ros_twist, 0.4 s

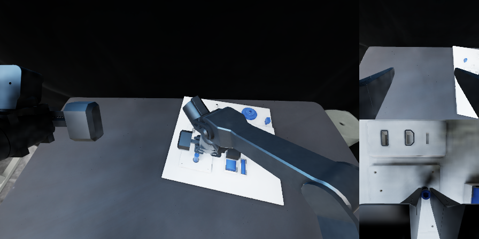R 385 -68 38, 24 -6 -97, -21 -98 1, 9. L 354 241 294, 80 -3 -60, -3 -100 1, 86. Camera 157 14 537, 58 2 -81, 1 -100 -2

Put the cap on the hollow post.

right_twist: {linear: {x: -0.001, y: 0.000, z: -0.017}, angular: {x: 0.00, y: 0.00, z: 0.00}}
right_gripper: {position: 0.003}
left_twist: {linear: {x: 0.000, y: 0.000, z: 0.000}, angular: {x: 0.00, y: 0.00, z: 0.00}}
left_gripper: {position: 0.086}
